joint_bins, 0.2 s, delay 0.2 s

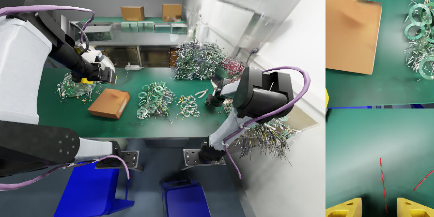R joints -23 102 52 -10 0 2, 366 -389 21, 47 -20 -86, -42 -91 -2, 27. L joints 12 77 97 -84 7 12, 271 264 297, 44 -3 -90, -4 -100 1, 93. Camera -85 -1 552, 61 -2 -80, -3 -100 1

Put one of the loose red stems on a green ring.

128 129 127 131 128 128 71 128 128 128 128 128 128 255
